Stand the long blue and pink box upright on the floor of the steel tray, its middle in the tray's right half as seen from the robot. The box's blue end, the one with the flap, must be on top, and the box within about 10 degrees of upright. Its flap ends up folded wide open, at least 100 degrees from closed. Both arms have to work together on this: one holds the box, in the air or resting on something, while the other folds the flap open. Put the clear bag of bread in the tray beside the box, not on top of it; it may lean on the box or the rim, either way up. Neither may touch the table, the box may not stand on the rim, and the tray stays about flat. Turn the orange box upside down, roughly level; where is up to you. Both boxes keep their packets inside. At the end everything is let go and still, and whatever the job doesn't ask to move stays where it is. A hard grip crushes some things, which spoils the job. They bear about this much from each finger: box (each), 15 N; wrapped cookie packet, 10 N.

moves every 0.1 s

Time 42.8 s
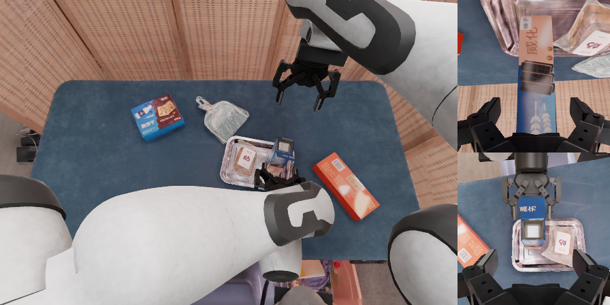C570 R548635328489587451402500521084e566558243 L543675303517552584402500520079e461551235

R502498501e493500500 L498493493
R499497501 L497491491
R500498501 L498492492
L498495495
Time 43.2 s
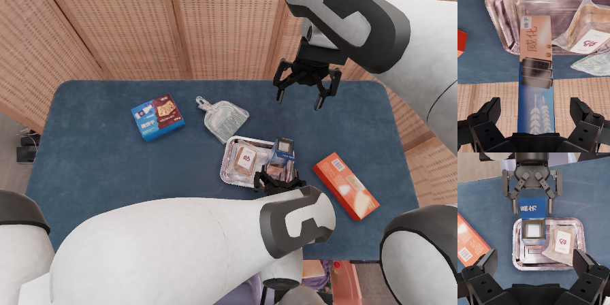C570 R548634328489587452402500521084e564557243 L542673300517552584402500520079e459550232

R501499501 L498495496
L498494494
R500498501 L498494493
L499496496
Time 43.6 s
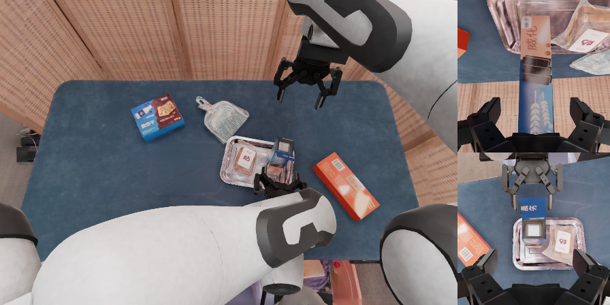C570 R548634328489587452402500521084e564557243 L542671298517552584402500520079e458549230

hold
hold
hold
hold
hold
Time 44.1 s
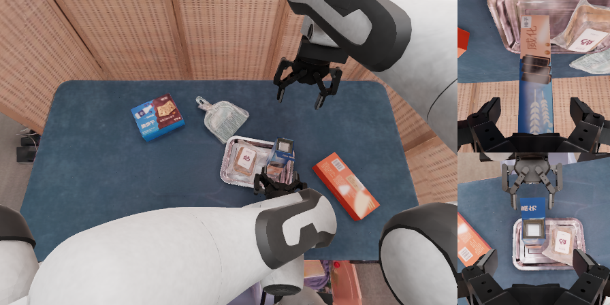C570 R548634328489587452402500521084e564558244 L542671298517552584402500520079e458549229

hold
hold
hold
hold
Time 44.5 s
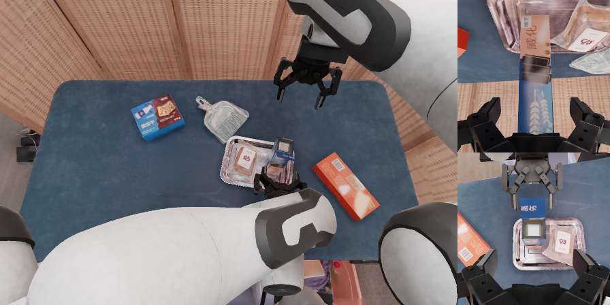C570 R548634328489587451402500521084e564558244 L542670298517552584402500520079e458549229

hold
hold
hold
hold
